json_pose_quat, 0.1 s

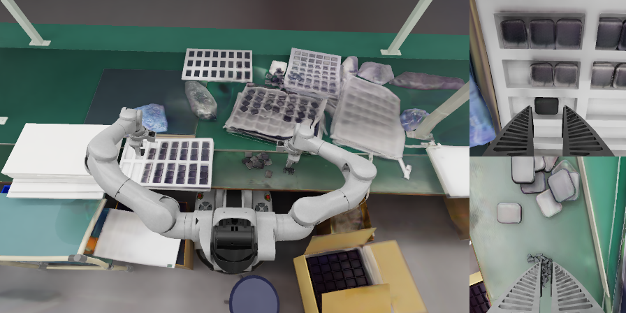R 452 -307 43, 0 0 -100, 97 -24 0, 16. L 510 535 81, 3 22 -98, -100 2 -2, 52. Camera -181 7 1311, 47 -1 -88, 1 -100 1
{"right": {"position": [0.452, -0.307, 0.043], "rotation": [0.000, 0.787, 0.617, -0.001], "gripper": 0.016}, "left": {"position": [0.510, 0.535, 0.081], "rotation": [0.087, -0.697, 0.709, 0.069], "gripper": 0.052}}

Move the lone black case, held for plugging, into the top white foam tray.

{"right": {"gripper": 0.017}, "left": {"position": [0.512, 0.537, 0.102], "rotation": [0.090, -0.695, 0.710, 0.069]}}
